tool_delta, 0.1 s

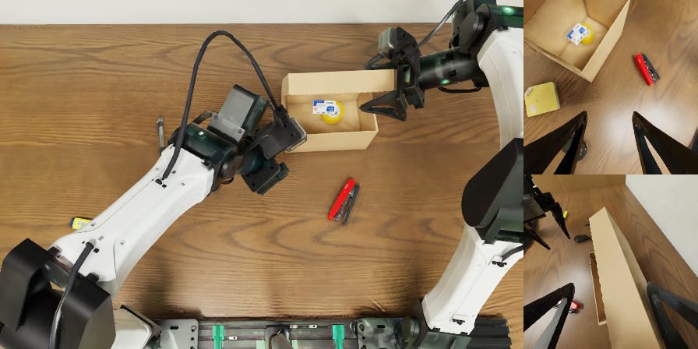R 202 583 378, -80 59 10, 17 6 98, 90. L 26 648 250, 48 85 23, 53 -7 -84, 59. Camera 789, 0 94 33, 100 0 0

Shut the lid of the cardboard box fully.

R466484507505487488501 L481479469519504477501
